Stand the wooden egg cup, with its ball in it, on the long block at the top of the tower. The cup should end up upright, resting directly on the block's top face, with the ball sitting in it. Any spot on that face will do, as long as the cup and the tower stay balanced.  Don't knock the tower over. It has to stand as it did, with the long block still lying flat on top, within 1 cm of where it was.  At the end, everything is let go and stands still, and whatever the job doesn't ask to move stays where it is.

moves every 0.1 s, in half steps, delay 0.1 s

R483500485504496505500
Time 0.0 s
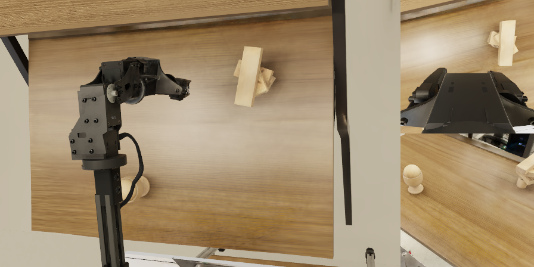C610 R436658262505599516402502518049

R467506471507492508500
R453506453512488511500
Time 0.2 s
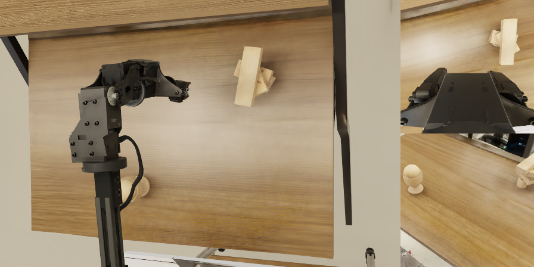C610 R435658261503599516402500518049

R444504444515486513500
R451498452513488512500
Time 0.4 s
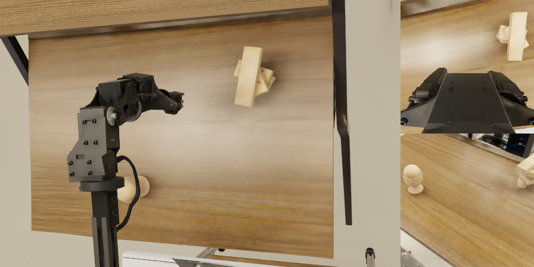C610 R431659257498598521401495515049

R455500450515490513500
R453506443518492516500
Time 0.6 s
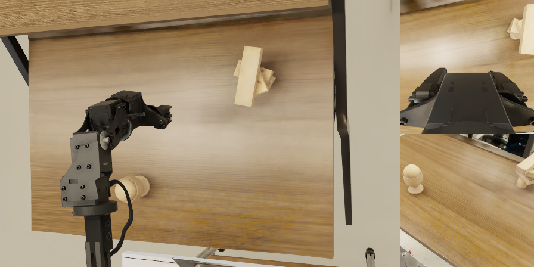C610 R427658252493596526401489512049

R456506445515492513500
R457506444518492516500
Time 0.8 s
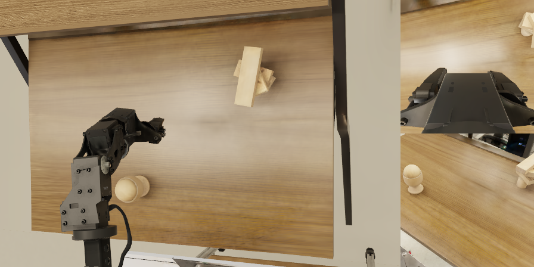C610 R423659247487594532402483509049

R456512438522494521500
R468510449515494513500
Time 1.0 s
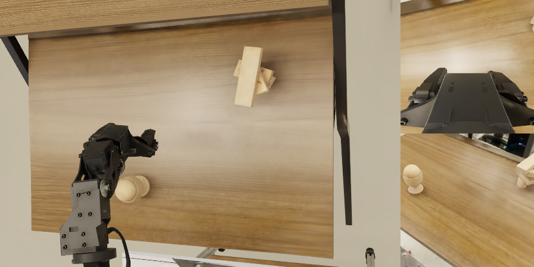C610 R419660242480590538403476507049

R471508449517496515500
R467514441525498521500
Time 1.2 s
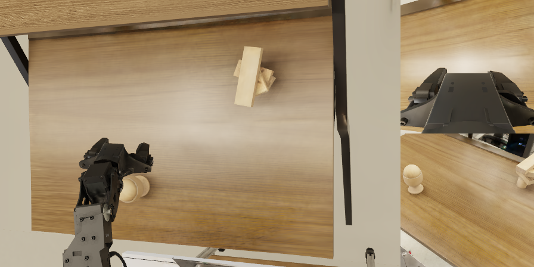C610 R417660238475586544405470505049

R477510453515498513500
R479510455515498513500
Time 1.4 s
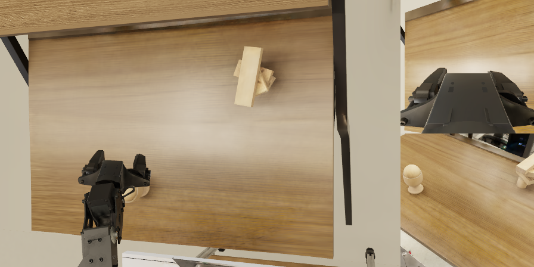C610 R414661233470581550407464503049

R475516447523500519500
R475526432523500522500
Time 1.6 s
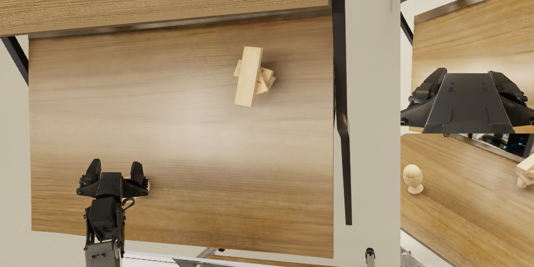C610 R412662229466575556409458501049

R476522435525500523500
R480528436525500523500
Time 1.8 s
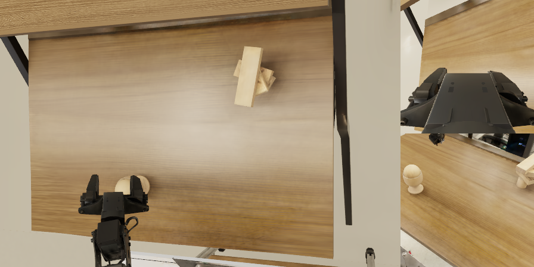C610 R410664224461567563413451498049

R478530435526500526500
R481540434522498524500
